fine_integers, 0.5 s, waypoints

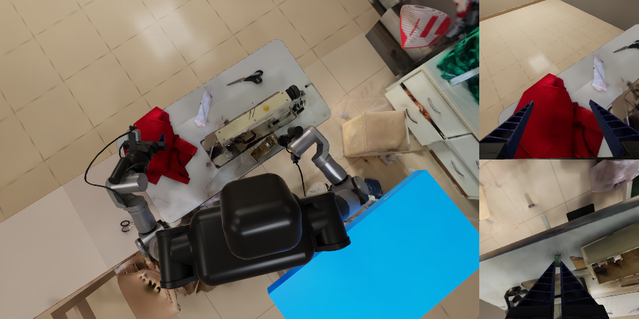R 316 -287 29, 17 0 -98, 0 100 0, 10. L 436 329 207, 78 -19 -60, -25 -97 -2, 103. Camera 145 2 1131, 10 -3 -99, -22 -98 1
31610,-28731,2911,-43,29679,-49,1026,43559,32900,20716,27074,-3530,13554,10340

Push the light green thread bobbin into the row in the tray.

31327,-27849,5870,-1008,29595,-282,808,43559,32900,20716,27074,-3530,13554,10340
